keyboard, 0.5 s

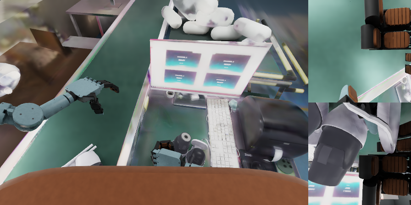R 56 685 242, 39 54 75, 85 11 -52, 9, tips -68 -90 85, -78 -121 115, -53 -125 111, -14 -81 61, 5 -91 52. L -240 536 416, 4 98 -18, 16 17 97, 122, tips -79 56 118, -108 193 102, -83 204 99, -12 82 60, 8 91 52. Base. Camera 750, -1 79 62, 100 1 0

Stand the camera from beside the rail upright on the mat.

R> d1 f3 s2 i3 q1 l1 x9
